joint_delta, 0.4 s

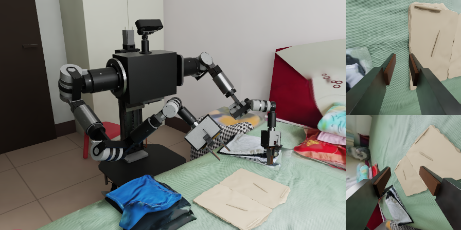R joints 153 -93 -118 -77 30 87 76, 717 -57 246, 59 42 -70, -37 -63 -69, 50. L joints -130 -75 133 -85 -39 83 -47, 733 313 75, 26 -29 -92, 5 -95 31, 22. Torso joints 328. Base. Camera 1384 -882 798, -72 60 -34, 64 77 0

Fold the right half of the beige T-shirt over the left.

R514522501612543522274499 L500500500500500500501501 B500500500
